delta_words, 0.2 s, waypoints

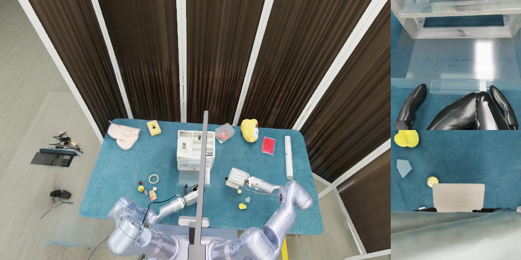R 254 1249 523, 4 99 13, -94 -1 34, 59, tips -8 92 120, -20 140 139, -23 80 86, -37 79 75, -49 78 59. L 17 1303 507, -6 69 72, 100 7 1, 78, tips 29 81 126, 43 145 136, 40 80 83, 47 80 63, 64 78 56. Camera 1352, 2 82 57, 100 -2 0

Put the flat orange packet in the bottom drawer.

R left 2 up 1 tipaway 0 close 9t500500501 L left 5 up 2 near 15 tipaway 0 open 8
